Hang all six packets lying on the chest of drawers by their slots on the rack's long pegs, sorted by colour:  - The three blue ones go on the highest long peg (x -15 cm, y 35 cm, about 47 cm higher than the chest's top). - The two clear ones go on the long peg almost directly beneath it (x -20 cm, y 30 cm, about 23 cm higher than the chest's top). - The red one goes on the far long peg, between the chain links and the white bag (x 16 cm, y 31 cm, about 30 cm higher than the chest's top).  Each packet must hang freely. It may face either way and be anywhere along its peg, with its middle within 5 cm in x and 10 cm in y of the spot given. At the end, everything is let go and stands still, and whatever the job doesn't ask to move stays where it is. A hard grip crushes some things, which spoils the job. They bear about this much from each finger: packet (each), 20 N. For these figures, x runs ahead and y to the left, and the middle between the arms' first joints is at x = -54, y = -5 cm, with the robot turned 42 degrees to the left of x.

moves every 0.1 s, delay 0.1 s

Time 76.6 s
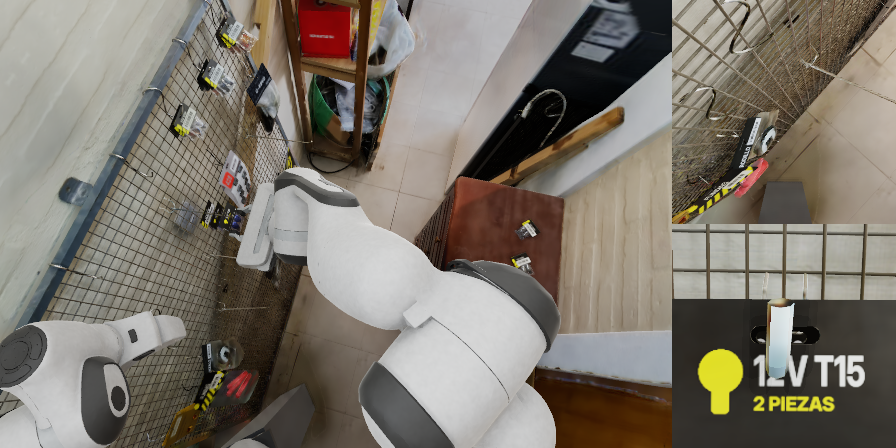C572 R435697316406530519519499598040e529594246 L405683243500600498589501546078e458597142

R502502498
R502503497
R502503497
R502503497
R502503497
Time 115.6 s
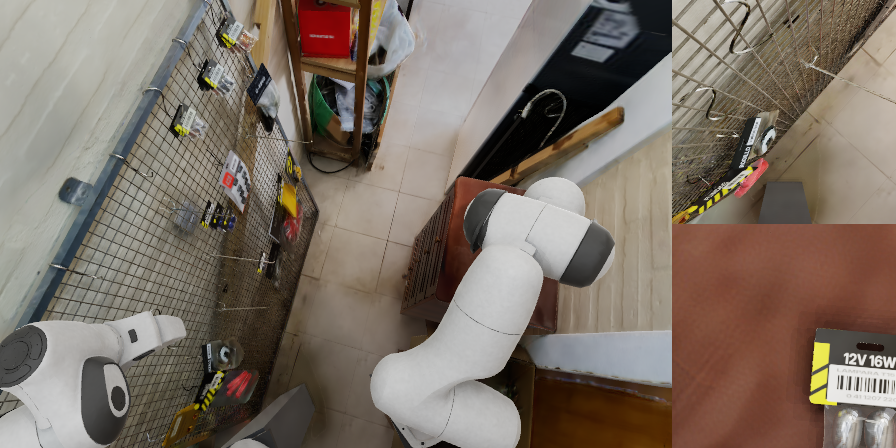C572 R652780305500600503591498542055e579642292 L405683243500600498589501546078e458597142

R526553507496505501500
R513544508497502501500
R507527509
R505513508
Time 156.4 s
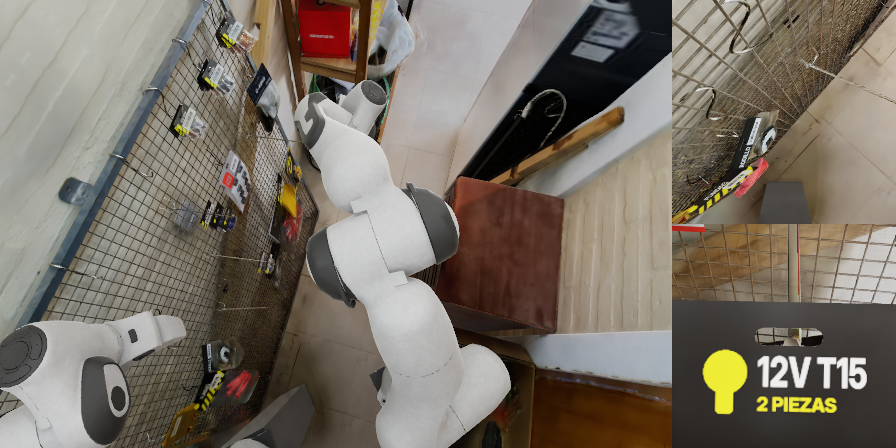C572 R487731386459591506514500599040e514623283 L405683243500600498589501546078e458597142

R497504501
R497505501
R498506502
R498507502
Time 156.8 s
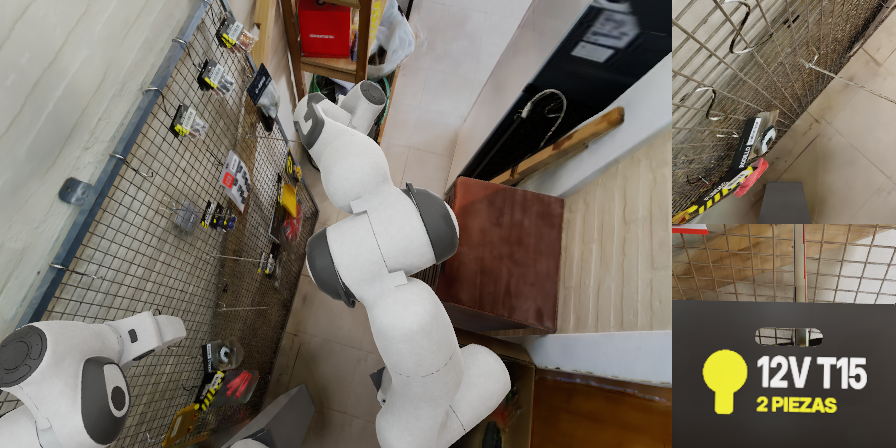C572 R487731386459591505514501599040e514623283 L405683243500600498589501546078e458597142

R499509503
R499511503501501502500
R499513504501501504500
R498515504502501509500
R497517505504500513500
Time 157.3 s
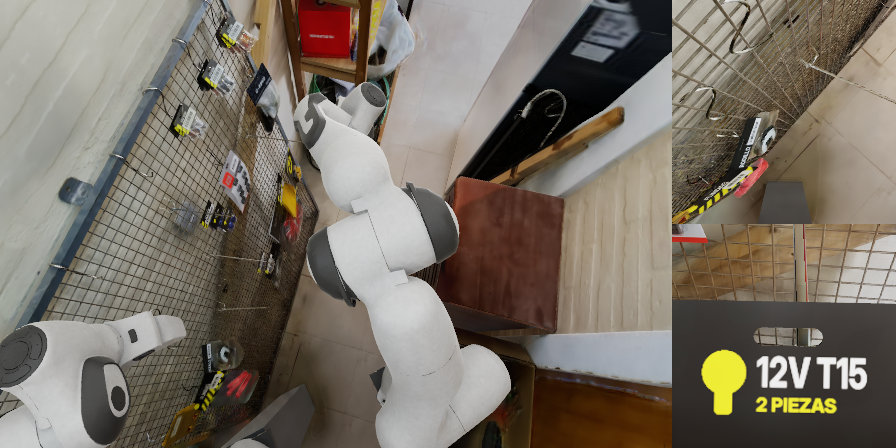C572 R486732386455589506516502599040e515624284 L405683243500600498589501546078e458597142

R495519505505499518500
R494520504505499520500
R493519504505498521500
R492518503504498522500
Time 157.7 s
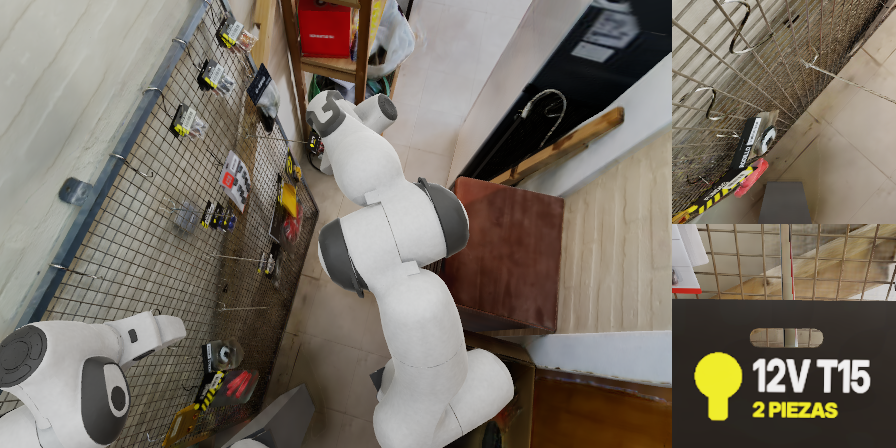C572 R484735387440580510517501599040e519625286 L405683243500600498589501546078e458597142

R490516503504498522500
R489514505505498523500
R487512506506498523500
R487512507506498524500
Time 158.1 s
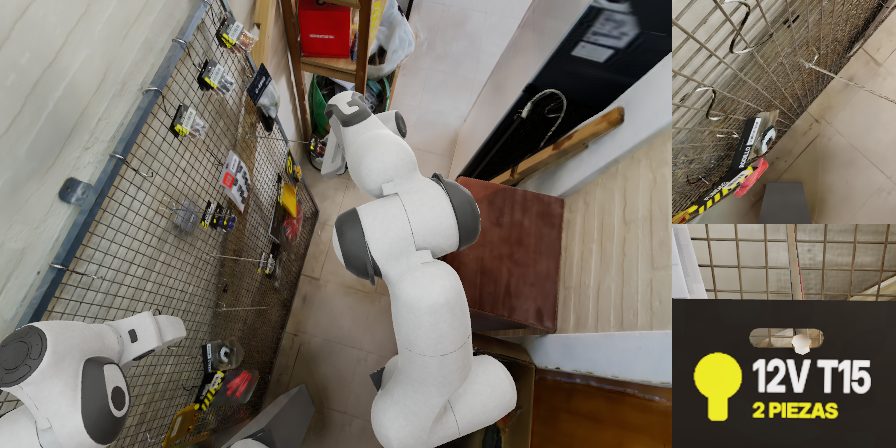C572 R481738386422561512517502599040e525628291 L405683243500600498589501546078e458597142

R491510506505498517500
R494509506504498510500
R496507505503498505500
R496506504502499502500
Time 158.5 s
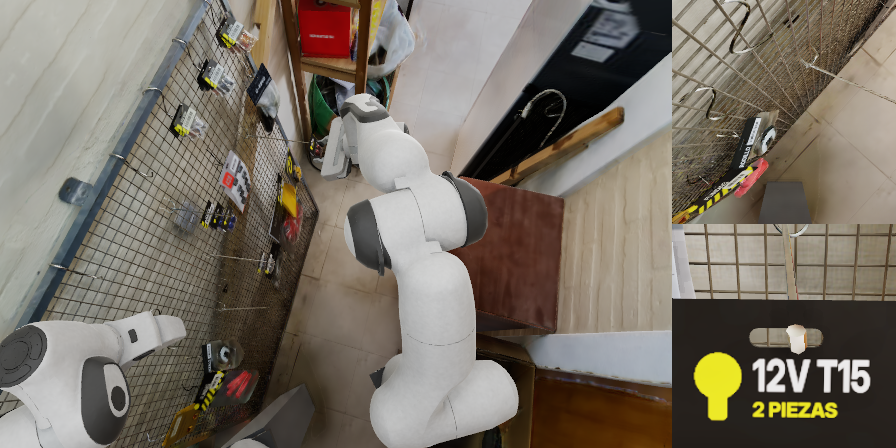C572 R479739387415551513516501599040e528632294 L405683243500600498589501546078e458597142

R497506503
R498507502
R498506502
R498506501
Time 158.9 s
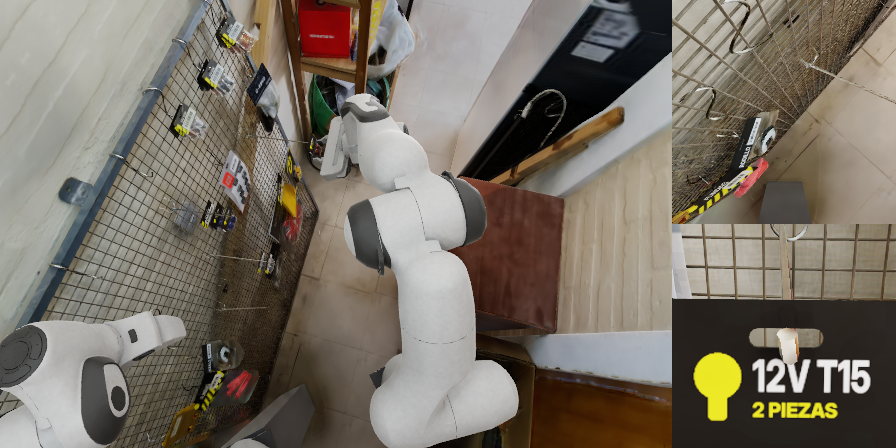C572 R479739388414549513516501599040e528632294 L405683243500600498589501546078e458597142

R500504501
hold
hold
hold
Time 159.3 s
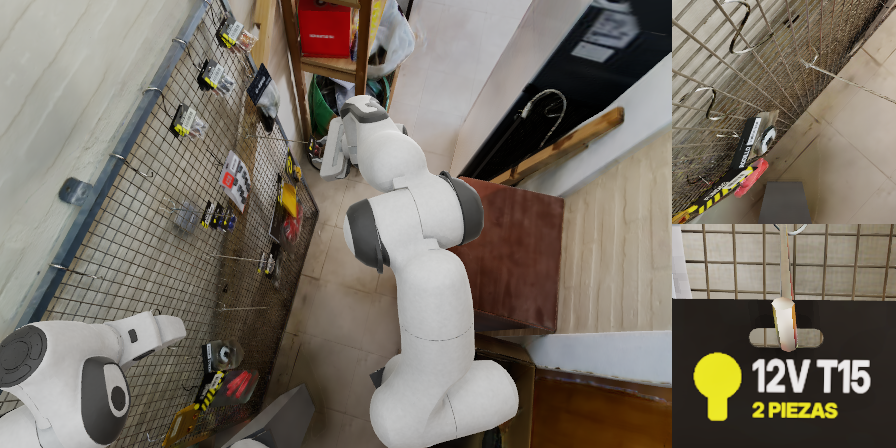C572 R478741388414549513515500599040e528634295 L405683243500600498589501546078e458597142

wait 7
R499500499
R498502500
R497502500
R497502500
R496503500
R495503500
R494503500
R493502501
R489503502501500506500
R485503503502500512500
R481504504503500515500
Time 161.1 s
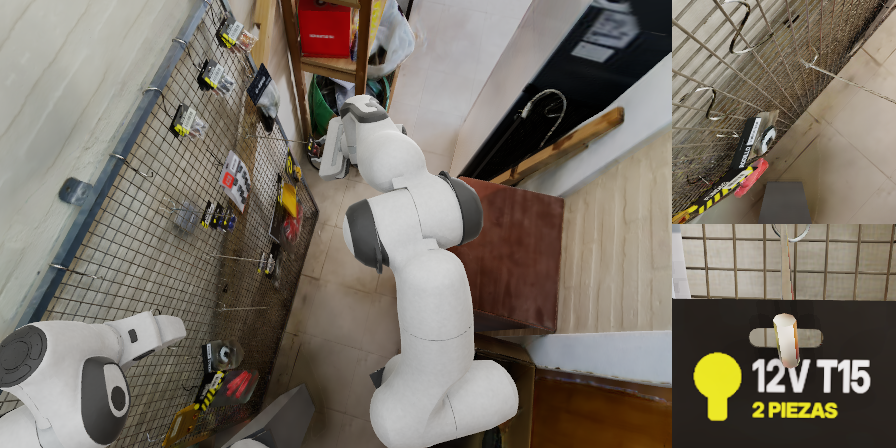C572 R477740388412546513515500599040e528635296 L405683243500600498589501546078e458597142

R479504506503500517500
R478503508503500517500
R478502509503500516500
R480502509503500513500
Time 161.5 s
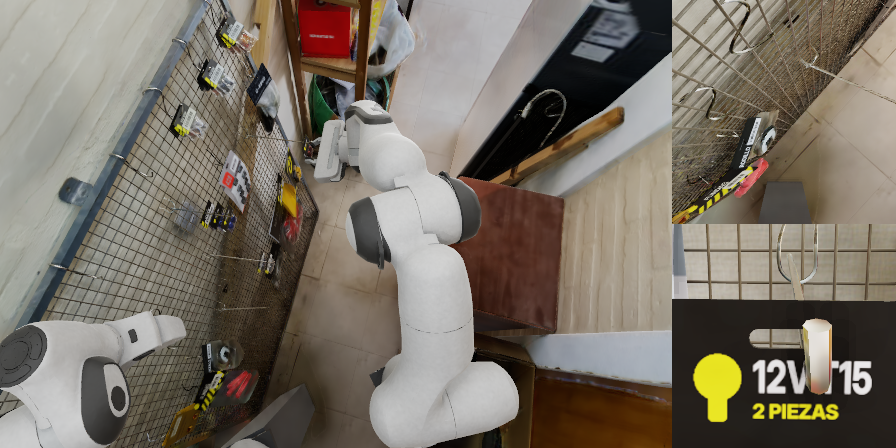C572 R471741388406531514515501599040e529639298 L405683243500600498589501546078e458597142

R482502509502500510500
R488502507502500506500
R492502506501501504500
R496501505
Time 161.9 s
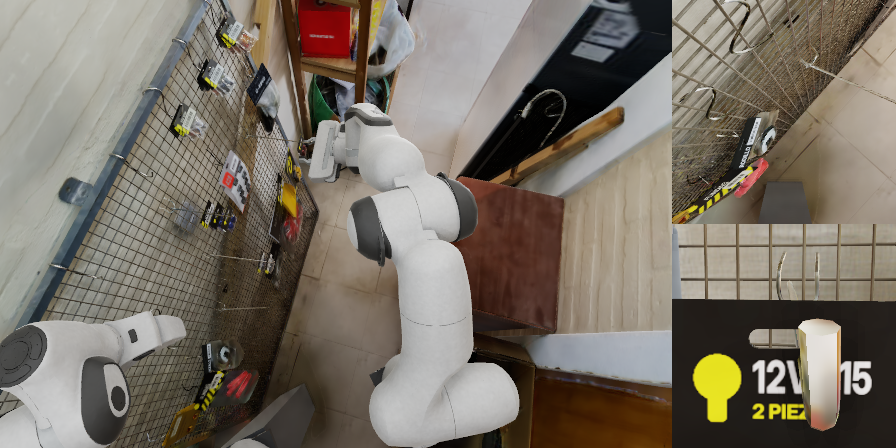C572 R467741389404524514514500599040e530643299 L405683243500600498589501546078e458597142

R498501504
R498501504
R498502503
R499502503
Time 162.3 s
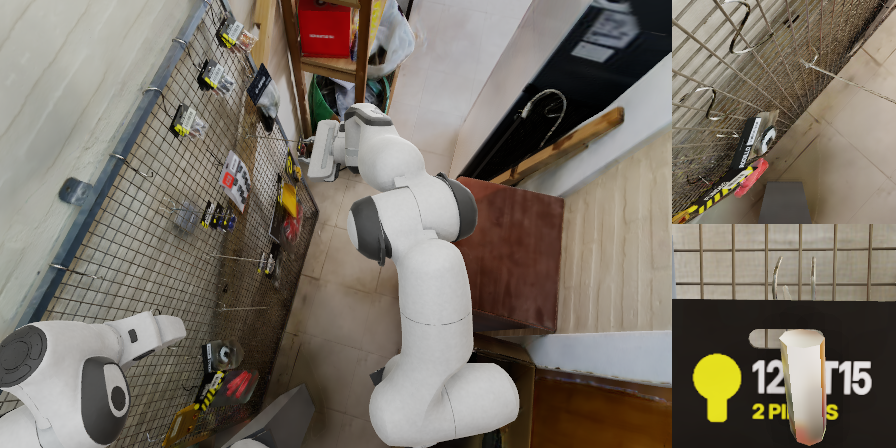C572 R466741389404523514515500599040e530643300 L405683243500600498589501546078e458597142

R499502502
R499502502
hold
hold
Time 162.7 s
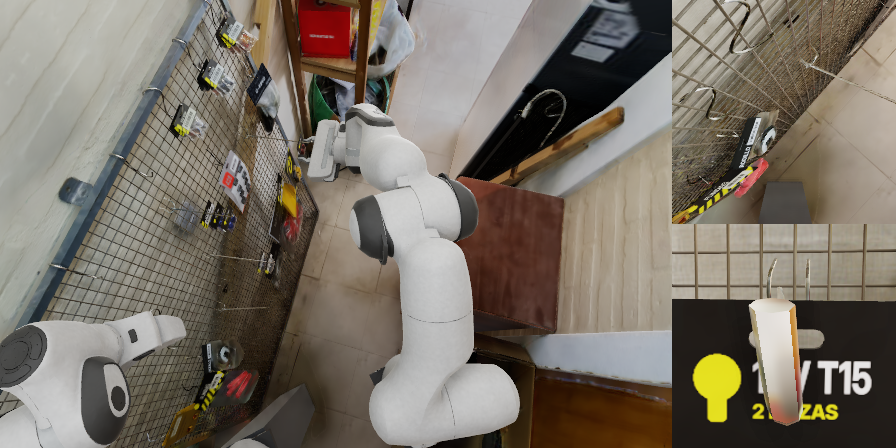C572 R466741390404522515515500599040e531644300 L405683243500600498589501546078e458597142

hold
hold
hold
R501500499500500499516
R500500499500500499516
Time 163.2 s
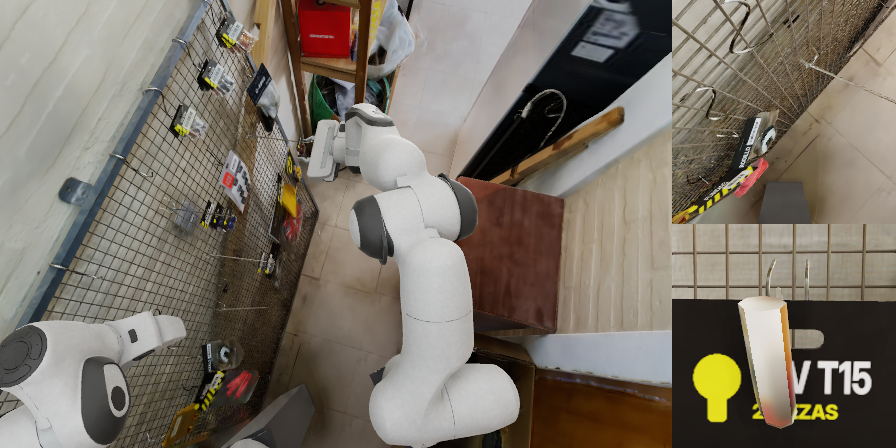C572 R466741390403522515515500599043e531645300 L405683243500600498589501546078e458597142

R500500499500500499510
hold
hold
hold
